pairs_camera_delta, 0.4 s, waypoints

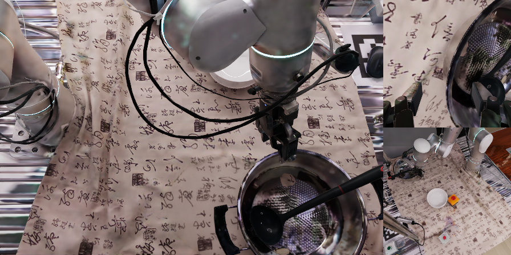R 191 50 752, 17 61 78, 42 67 -61, 61. Camera 832, 0 -36 -93

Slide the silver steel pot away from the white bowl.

position x=-3 y=+28 z=+30 rotation rx=-0.2 ry=-1.0 rz=+1.0 grip=-40
